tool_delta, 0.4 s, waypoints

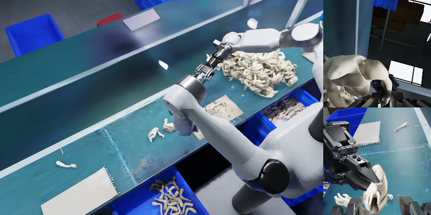R 158 945 798, -66 42 -62, -61 18 77, 46. L 165 913 803, 26 8 96, -24 -96 14, 12. Camera 1137, -1 82 57, 100 2 0

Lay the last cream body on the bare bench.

R501498509501500500454 L500500500500500500488
